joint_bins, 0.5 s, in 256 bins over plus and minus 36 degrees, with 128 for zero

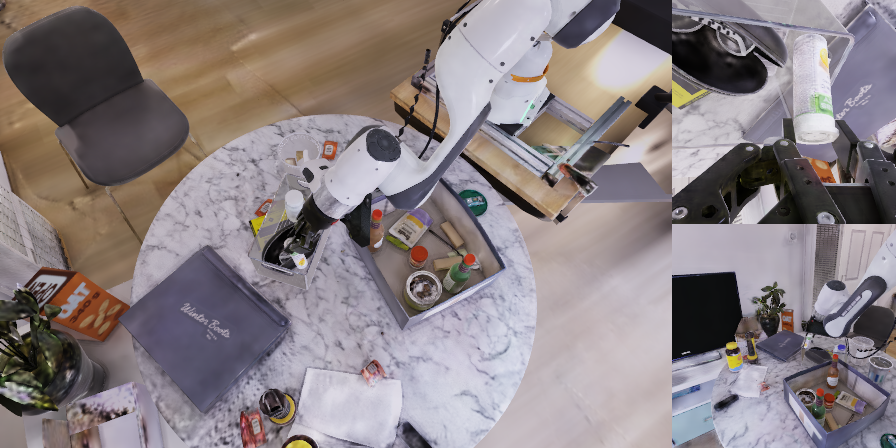R joints 26 39 -30 -109 -2 174 61, 749 -45 190, 49 -25 -84, 73 65 23, 34. Camera 953 323 1073, -31 -34 -89, -73 68 0

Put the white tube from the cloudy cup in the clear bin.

123 155 133 138 131 144 134 1
